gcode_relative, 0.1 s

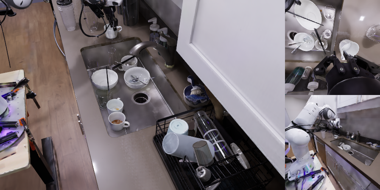R 719 319 95, 13 10 -99, -16 98 8, 37. Camera 404 -938 805, 26 65 -72, 93 -38 0

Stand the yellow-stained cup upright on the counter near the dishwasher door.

G91 G1 X-3.8 Y-11.1 Z0.0 A0.0 B0.1 C0.9 S36.1
